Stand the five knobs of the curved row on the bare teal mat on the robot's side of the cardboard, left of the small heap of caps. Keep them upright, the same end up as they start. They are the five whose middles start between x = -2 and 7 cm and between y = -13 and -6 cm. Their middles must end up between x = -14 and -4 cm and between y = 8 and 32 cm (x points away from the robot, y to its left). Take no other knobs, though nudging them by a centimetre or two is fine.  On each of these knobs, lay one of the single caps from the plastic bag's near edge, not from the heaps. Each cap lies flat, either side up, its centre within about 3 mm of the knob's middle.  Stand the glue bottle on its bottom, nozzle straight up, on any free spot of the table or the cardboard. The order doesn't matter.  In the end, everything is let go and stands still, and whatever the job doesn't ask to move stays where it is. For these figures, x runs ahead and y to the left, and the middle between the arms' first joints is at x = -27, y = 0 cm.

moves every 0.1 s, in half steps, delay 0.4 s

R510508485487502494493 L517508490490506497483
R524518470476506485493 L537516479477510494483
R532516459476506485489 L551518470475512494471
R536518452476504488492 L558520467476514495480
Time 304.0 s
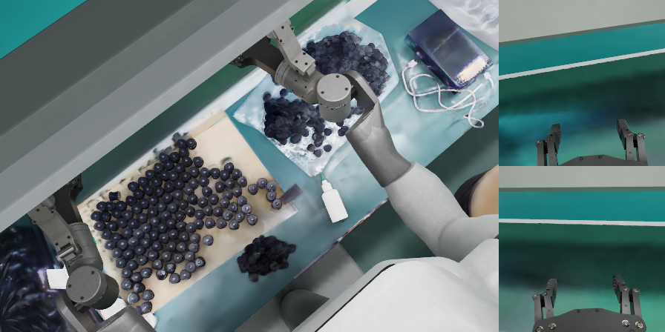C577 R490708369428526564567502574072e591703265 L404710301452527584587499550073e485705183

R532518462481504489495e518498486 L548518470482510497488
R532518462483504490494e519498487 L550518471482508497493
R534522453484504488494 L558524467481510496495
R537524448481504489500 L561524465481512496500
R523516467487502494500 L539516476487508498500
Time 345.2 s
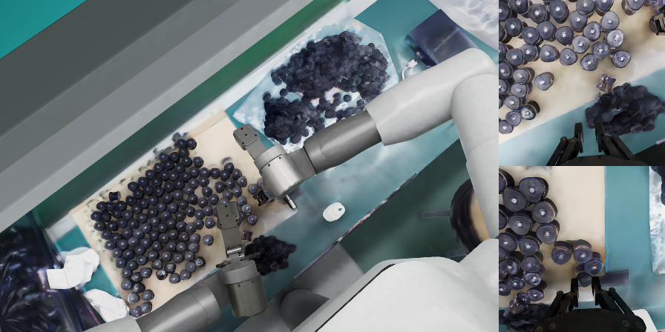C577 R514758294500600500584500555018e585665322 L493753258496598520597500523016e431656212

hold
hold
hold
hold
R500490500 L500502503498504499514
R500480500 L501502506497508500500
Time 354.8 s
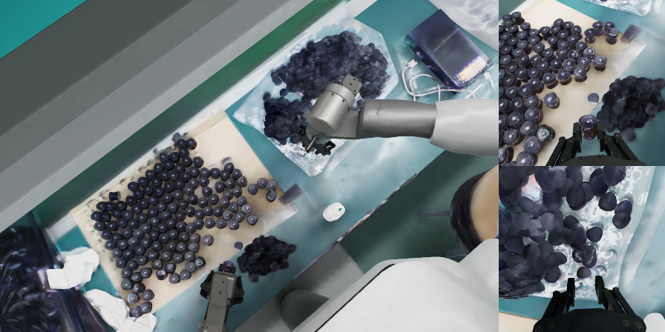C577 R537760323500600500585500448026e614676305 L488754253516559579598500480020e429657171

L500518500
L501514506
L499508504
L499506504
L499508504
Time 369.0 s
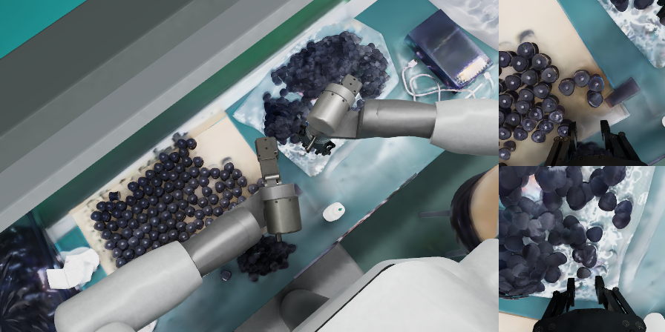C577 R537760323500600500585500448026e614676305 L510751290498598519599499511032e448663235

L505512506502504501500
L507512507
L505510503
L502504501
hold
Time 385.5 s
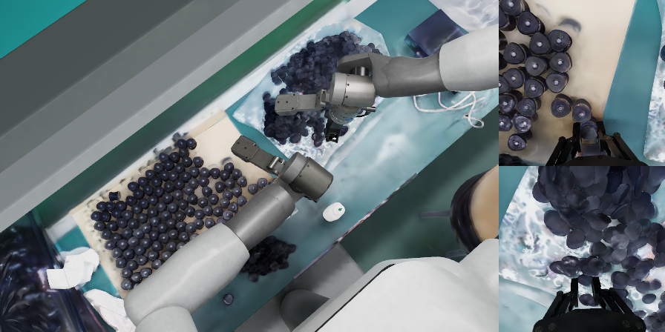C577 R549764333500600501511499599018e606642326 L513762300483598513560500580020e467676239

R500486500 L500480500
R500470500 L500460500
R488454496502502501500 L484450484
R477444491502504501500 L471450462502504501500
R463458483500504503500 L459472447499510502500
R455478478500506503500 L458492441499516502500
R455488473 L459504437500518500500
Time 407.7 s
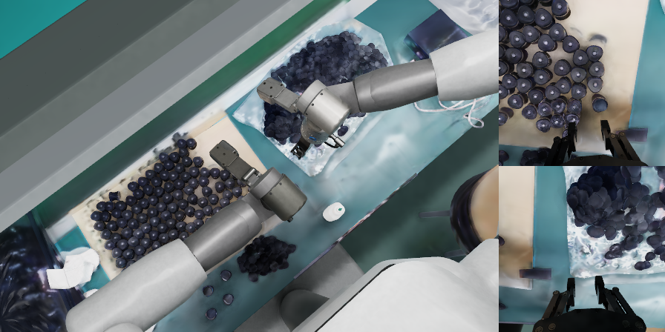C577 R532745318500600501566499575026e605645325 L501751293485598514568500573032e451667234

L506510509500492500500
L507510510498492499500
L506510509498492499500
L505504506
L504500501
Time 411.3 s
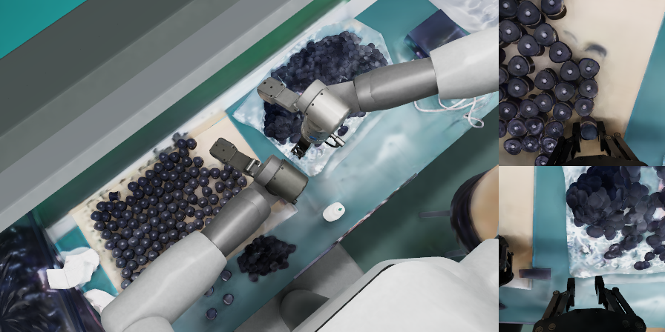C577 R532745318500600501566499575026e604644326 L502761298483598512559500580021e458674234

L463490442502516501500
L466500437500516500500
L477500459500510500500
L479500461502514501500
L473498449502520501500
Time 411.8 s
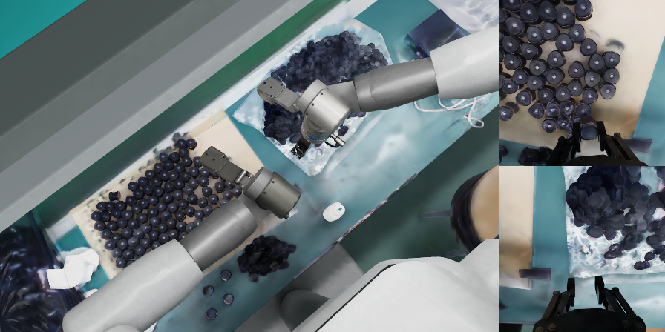C577 R532745318500600501566499575026e604644326 L496752287484598513564500577021e447666230

L466500434500522500500
L479500461500514500500e475492460
L477500459500514500500
L474500447500522500500
L464502433499524502500
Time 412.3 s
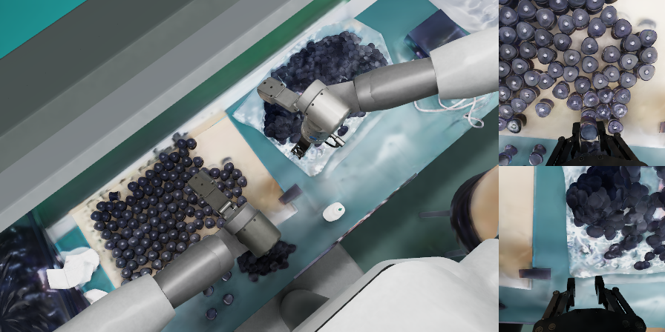C577 R532745318500600501566499575026e604644326 L489752274486598516575500566021e438663219

L479500461500514500500
L480500459500514500500
L473498449500522500500
L464500433498524499500
L477500459500516500500
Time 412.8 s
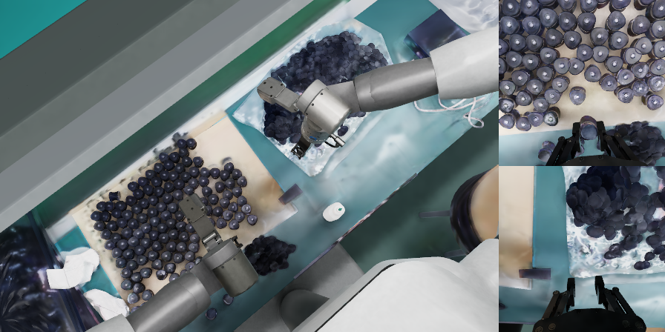C577 R532745318500600501566499575026e604644326 L482753262488598517584500555021e430659206

L478500458500514500500
L474500447500520500500e487464442
L465502436499520502500e491462430
L477498459500514500500
L484504464498512499500
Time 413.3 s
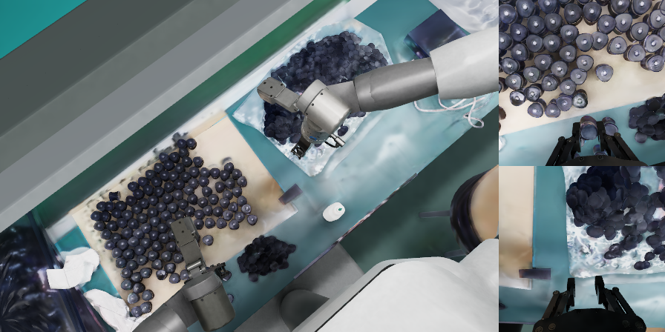C577 R532745318500600501566499575026e604644326 L476753251492598520592499538021e426652193

L483506468500514500500
L483508466500512500500
L487506474500510500500
L489504480500506500500
L494508491500504500500
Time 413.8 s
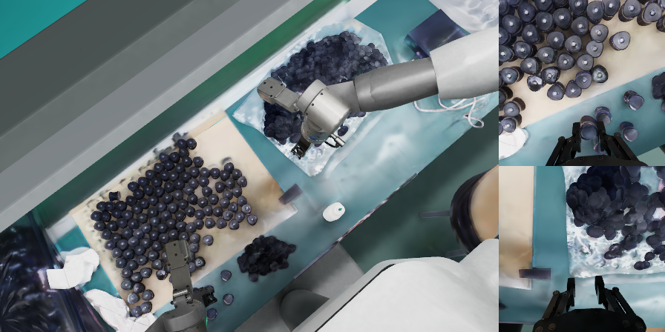C577 R532745318500600501566499575026e604644326 L470754239495598520597500524021e424646180

L499512494500504500500
L500514497e503514492
L501514496500504500500e503514492
L498514499500504500500
L497512500
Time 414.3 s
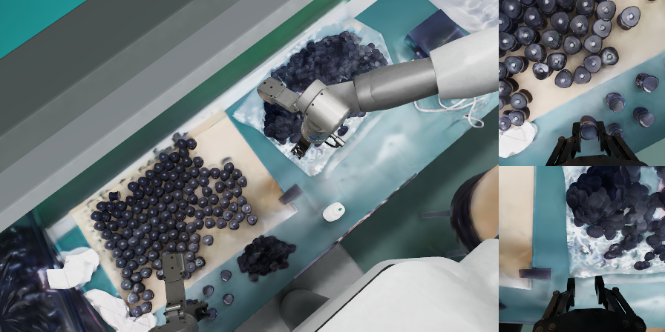C577 R532745318500600501566499575026e604644326 L467756235496598521598500518021e425645175

L500506500
hold
hold
hold
L502506501
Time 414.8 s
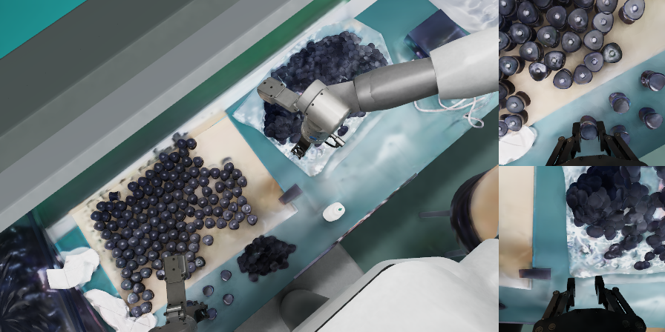C577 R532745318500600501566499575026e604644326 L467759234496598521599500516021e425647174

L500512503
L500514500
L500512500
L500512500
L500510500
L500506500
hold
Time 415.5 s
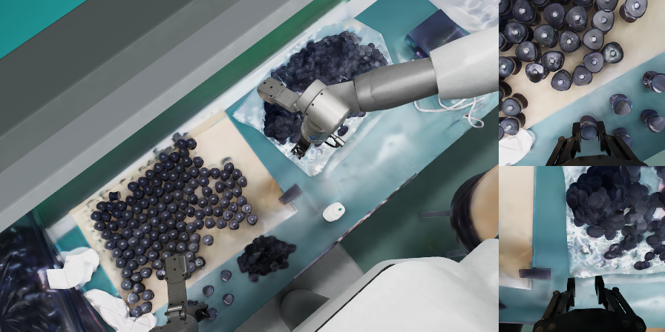C577 R532745318500600501566499575026e604644326 L467761234497598521599500516021e425648175

hold
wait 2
L502502501500502500514
L502502501500502500512
L500502500500500500508
hold
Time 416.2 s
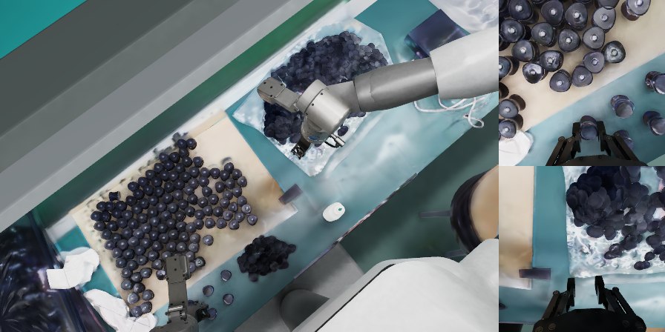C577 R532745318500600501566499575026e604644326 L467762234496598521599500515021e425648176

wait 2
L500488500
L500476500
L497460498501512498500
L493452495503524500500
L485454490504532501500
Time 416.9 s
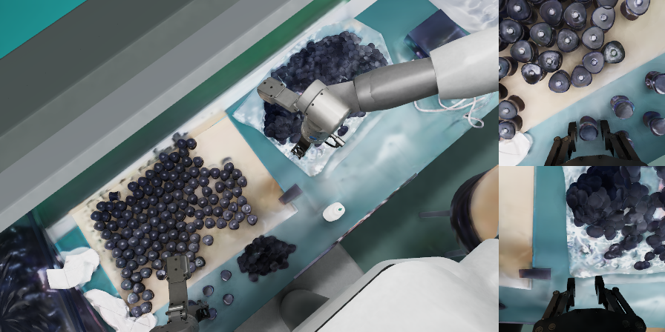C577 R532745318500600501566499575026e604644326 L467762234497598521599500515032e426647175

L484458484504536501500
L483468483504534501500e520480433
L485476487503532500500e522488442
L490488493500516500500
L496496499
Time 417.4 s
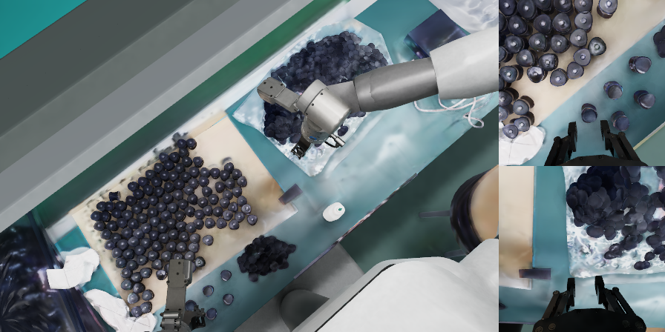C577 R532745318500600501566499575026e604644326 L466752232502597523600500491032e427642166

hold
hold
hold
hold
hold
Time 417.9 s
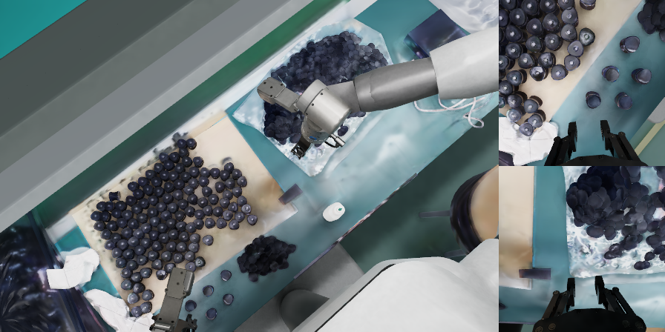C577 R532745318500600501566499575026e604644326 L464750230505597523597500477032e429639158

hold
hold
hold
hold
hold
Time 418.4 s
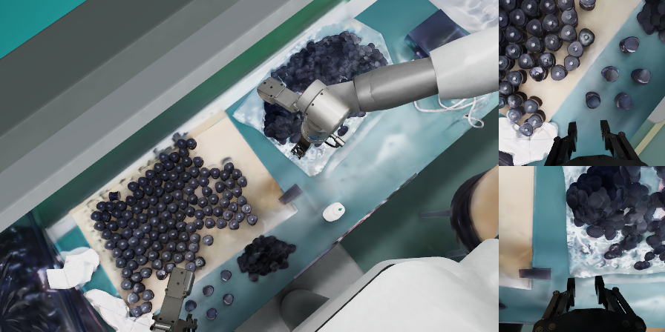C577 R532745318500600501566499575026e604644326 L464749230505597523597500477032e429639158

hold
hold
hold
hold
hold
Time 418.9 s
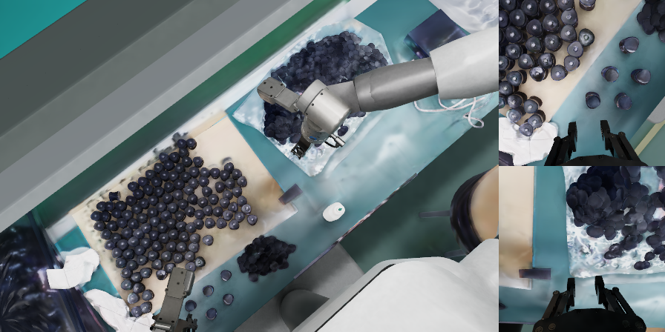C577 R532745318500600501566499575026e604644326 L464749230505597523597500477032e429639158

done
